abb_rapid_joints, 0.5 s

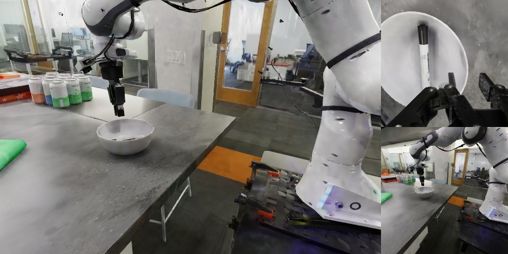R joints 14 36 -13 -83 16 105 120, 653 83 91, -22 14 -97, 80 -55 -26, 39. Camera 151 626 355, 37 -84 -40, -91 -42 5
MoveAbsJ [14.0,35.9,-12.9,-82.6,15.7,104.8,120.1], vmax, fine, tool0;
g_MoveTo 39.3;

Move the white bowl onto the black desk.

MoveAbsJ [14.5,36.1,-12.6,-86.0,16.1,109.7,119.7], vmax, fine, tool0;
g_MoveTo 38.9;
